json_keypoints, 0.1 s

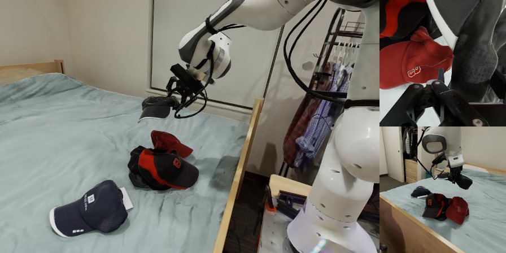R 605 -218 288, 54 4 -84, 84 -1 53, 60. Camera 197 531 565, 35 -84 -41, -90 -42 9
{"arm": {"points": [541.2, -222.1, 389.5, 571.6, -217.3, 266.7, 639.2, -218.5, 309.6]}}

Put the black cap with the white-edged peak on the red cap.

{"arm": {"points": [544.5, -217.4, 382.6, 597.2, -222.7, 273.1, 628.9, -231.1, 296.1]}}
